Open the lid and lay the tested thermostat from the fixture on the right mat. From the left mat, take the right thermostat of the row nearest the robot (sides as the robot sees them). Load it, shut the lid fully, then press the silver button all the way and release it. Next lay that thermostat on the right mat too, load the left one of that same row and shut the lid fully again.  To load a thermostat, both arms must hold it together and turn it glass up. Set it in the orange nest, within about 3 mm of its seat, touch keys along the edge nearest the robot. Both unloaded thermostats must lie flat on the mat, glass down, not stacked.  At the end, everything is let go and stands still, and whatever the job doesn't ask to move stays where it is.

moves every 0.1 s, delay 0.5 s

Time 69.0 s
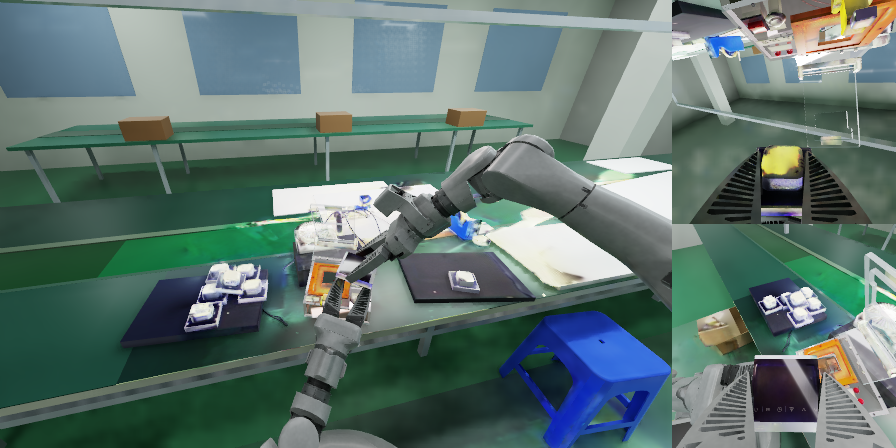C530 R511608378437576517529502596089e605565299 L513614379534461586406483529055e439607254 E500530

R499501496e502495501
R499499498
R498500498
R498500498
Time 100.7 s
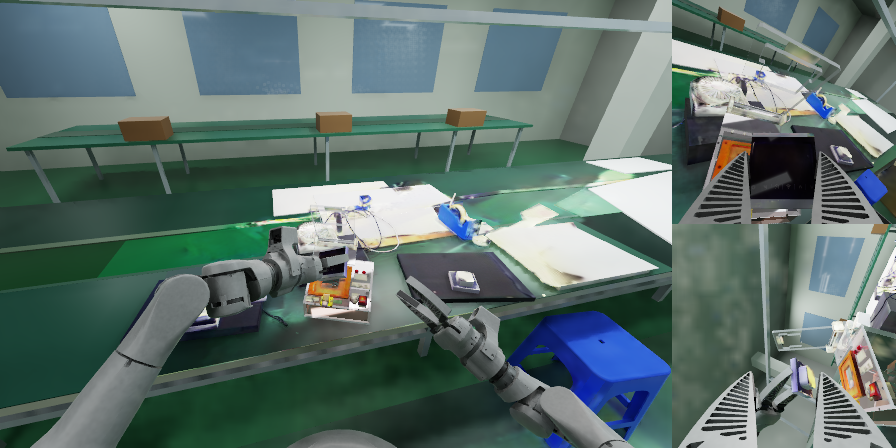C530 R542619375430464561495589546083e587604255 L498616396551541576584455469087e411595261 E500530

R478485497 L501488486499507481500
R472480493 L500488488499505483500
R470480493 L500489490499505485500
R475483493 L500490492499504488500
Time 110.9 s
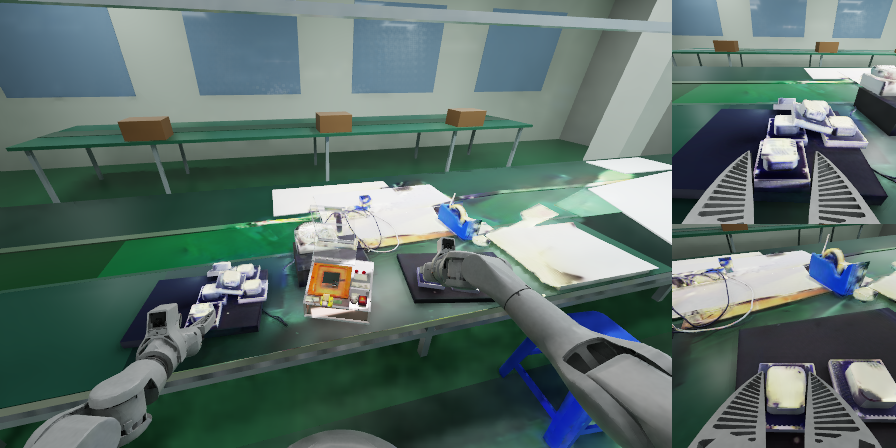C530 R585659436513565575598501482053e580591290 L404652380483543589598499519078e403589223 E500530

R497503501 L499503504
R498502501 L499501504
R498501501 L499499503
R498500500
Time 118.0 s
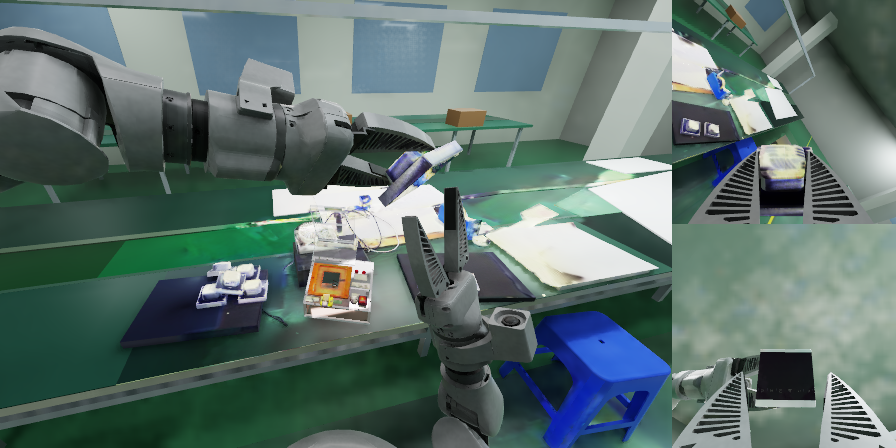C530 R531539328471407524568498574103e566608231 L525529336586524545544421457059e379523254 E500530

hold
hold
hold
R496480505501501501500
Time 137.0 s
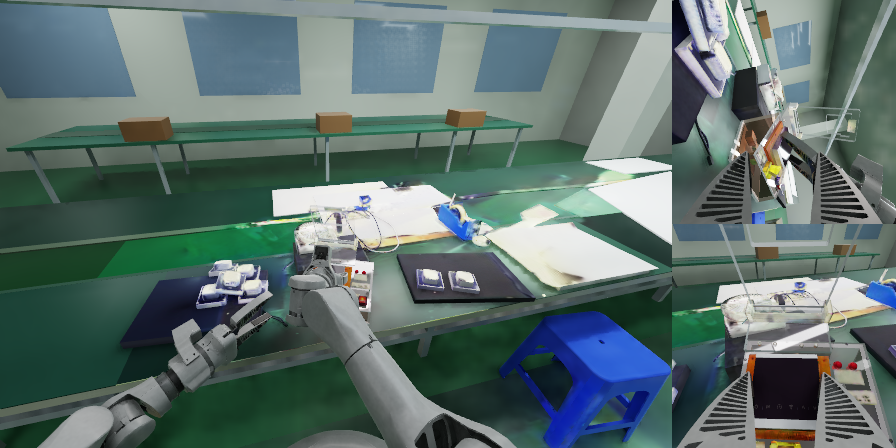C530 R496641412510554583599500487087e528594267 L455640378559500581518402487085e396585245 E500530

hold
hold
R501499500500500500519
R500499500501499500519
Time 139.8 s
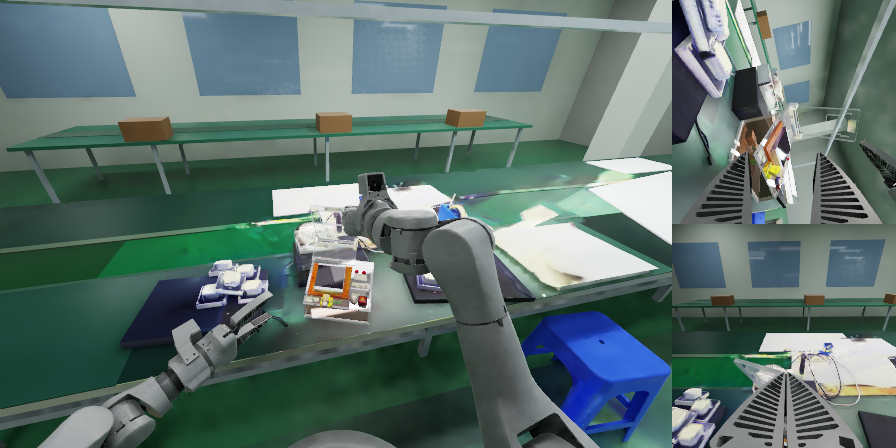C530 R508582411477533592597501524000e551601274 L455640378559500581518402487085e396585245 E500530

R499521479497501499500
R499521473495501499500
R495523469495500499500e499508483
R495526471494500499500e503508484
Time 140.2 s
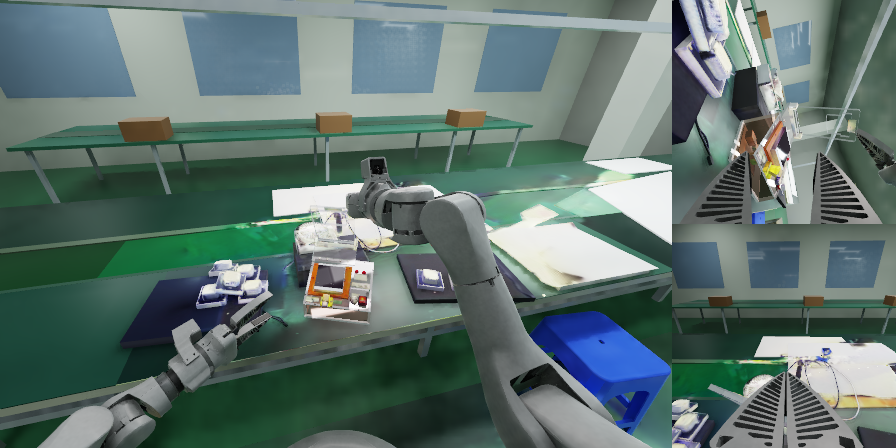C530 R510581421477533592597500524000e554597283 L455640378559500581518402487085e396585245 E500530

R497530474494500498500
R497531475494500498500
R496534477493500498500
R495536480493499498500
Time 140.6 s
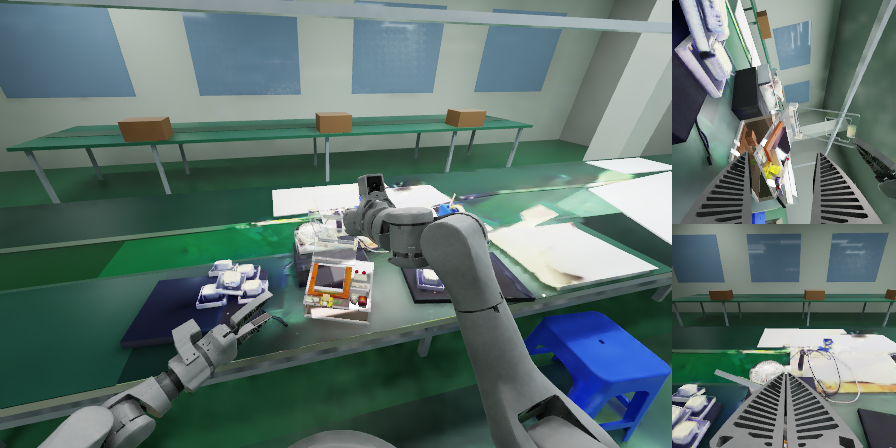C530 R508588412478537590597500524000e554600276 L455640378559500581518402487085e396585245 E500530

R495536482493499498500
R497539486493500498500
R497540489493500498500
R499539491494500498500
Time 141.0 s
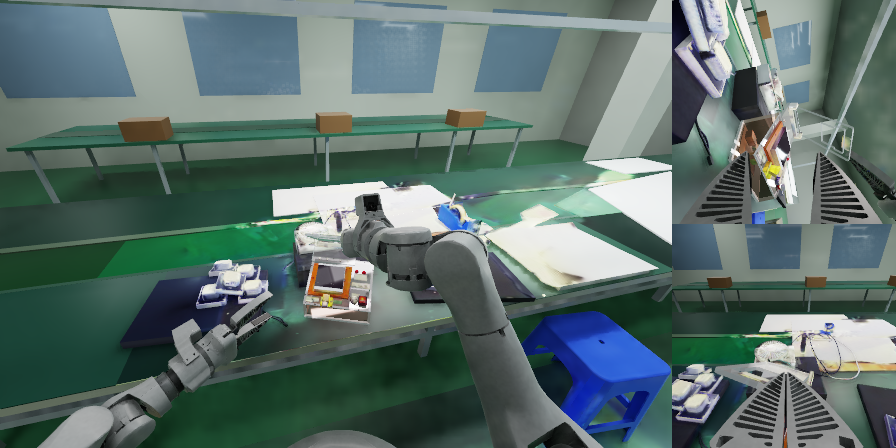C530 R507599402479544587597500523000e554603270 L455640378559500581518402487085e396585245 E500530

R500538496494501498500e508502497
R501539499494501498500
R502527502496500499500
R501523504496500499500
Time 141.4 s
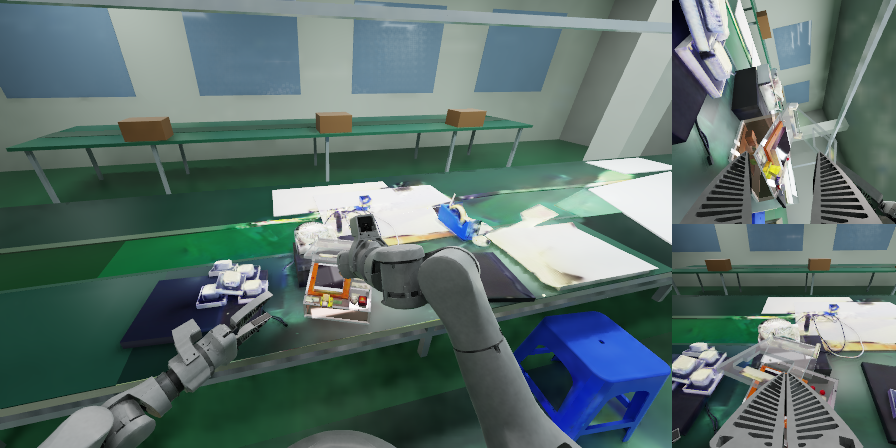C530 R506613396479553582597500524000e553604265 L455640378559500581518402487085e396585245 E500530

R500526506496500499500
R499525507496500499500
R502522509497500498500
R502508501498500499514
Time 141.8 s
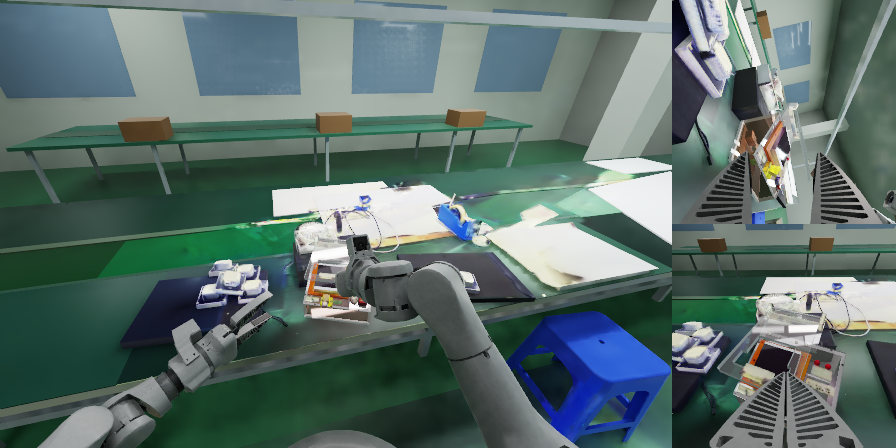C530 R505628394481560578597500524000e555605264 L455640378559500581518402487085e396585245 E500530

R504497493499500499506
R513486484502497501526
R519482478505494502522e544507482
R527483475507492501540e565504477
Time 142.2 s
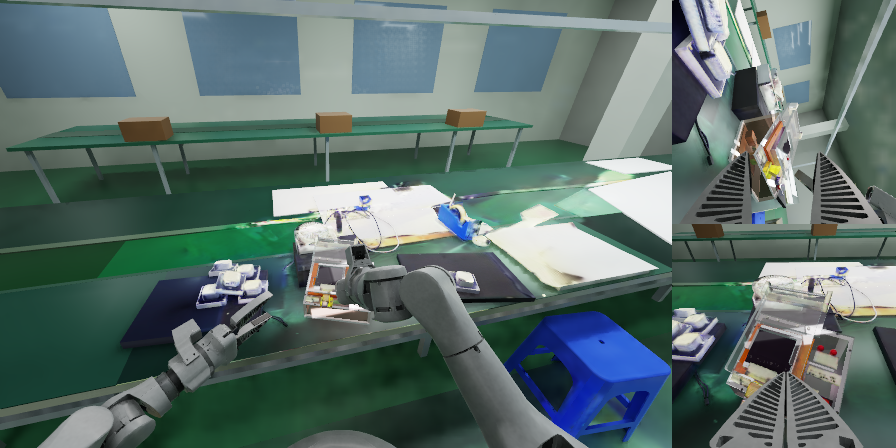C530 R505639396481565574597501524000e556605266 L455640378559500581518402487085e396585245 E500530

R533483477508491501540
R529487481507492501540
R521493484505494500529
R512498491502497499516
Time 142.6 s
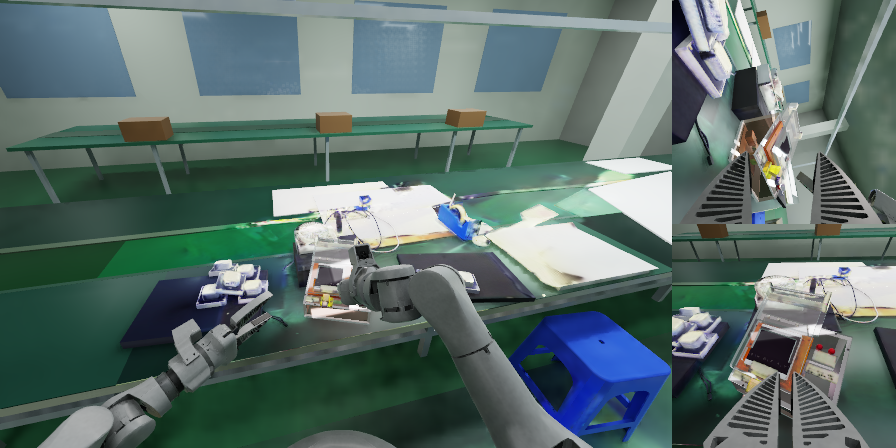C530 R507635392477564574596502528020e560605264 L455640378559500581518402487085e396585245 E500530

R506501497501500499506
hold
hold
hold
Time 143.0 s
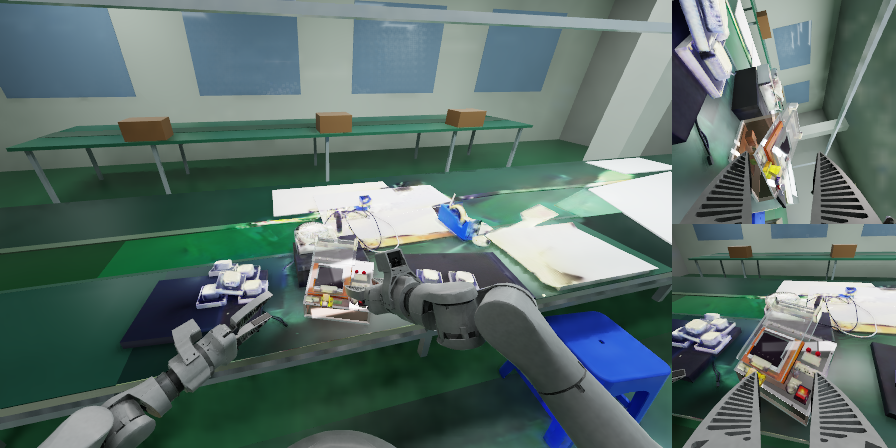C530 R517628384466555576592501540075e583605255 L455640378559500581518402487085e396585245 E500530

hold
hold
hold
hold
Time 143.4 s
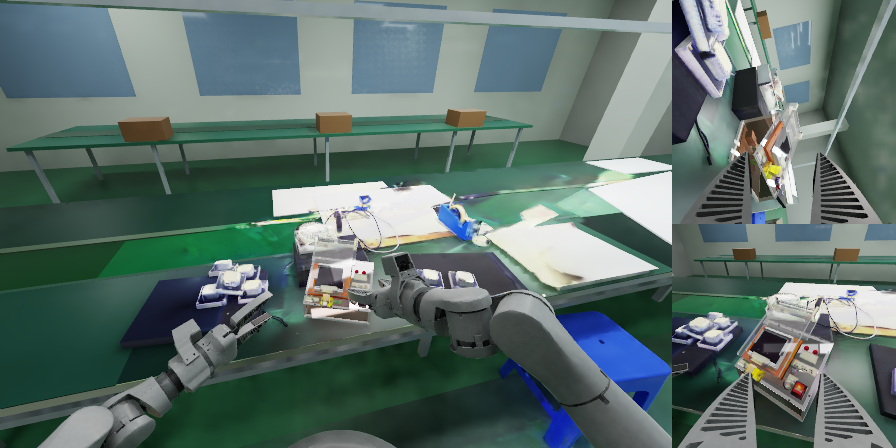C530 R519628383466554576591500541085e588604253 L455640378559500581518402487085e396585245 E500530

hold
hold
hold
hold
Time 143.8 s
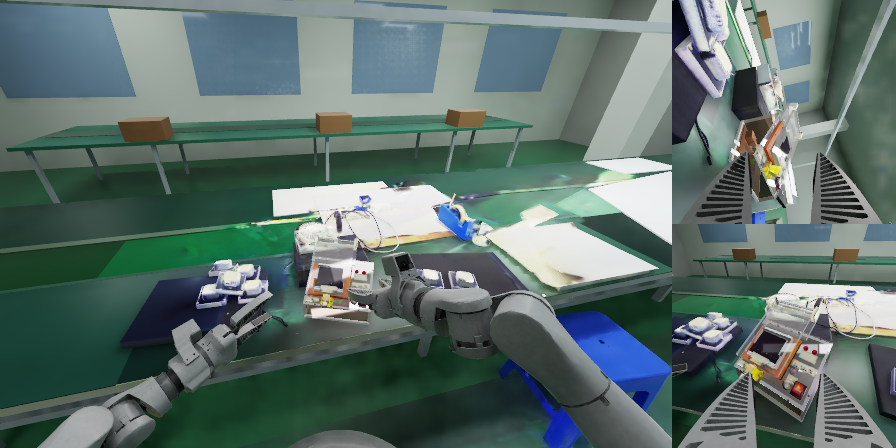C530 R519628383466554577591500541085e588604252 L455640378559500581518402487085e396585245 E500530

hold
hold
hold
hold
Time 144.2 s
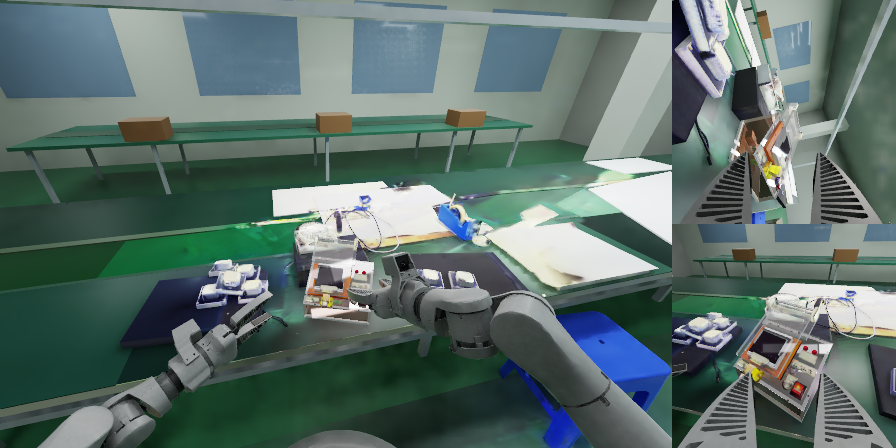C530 R519628383466554577591500541085e588604252 L455640378559500581518402487085e396585245 E500530

hold
hold
hold
hold
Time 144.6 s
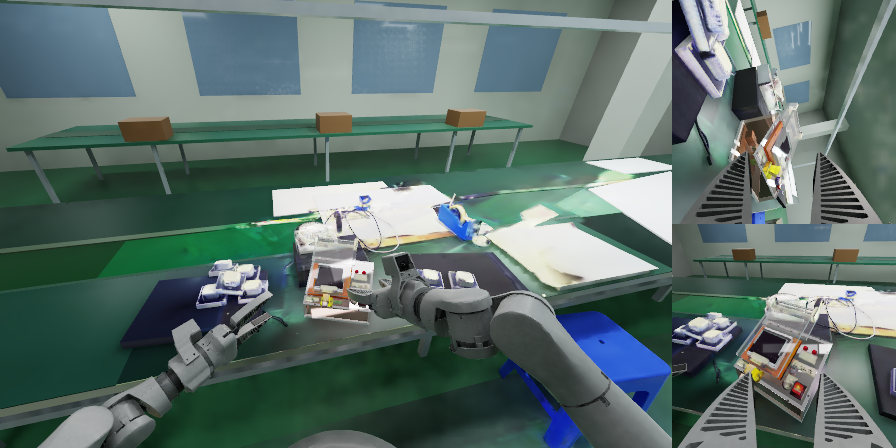C530 R519628383466554577591500541085e588604252 L455640378559500581518402487085e396585245 E500530

done
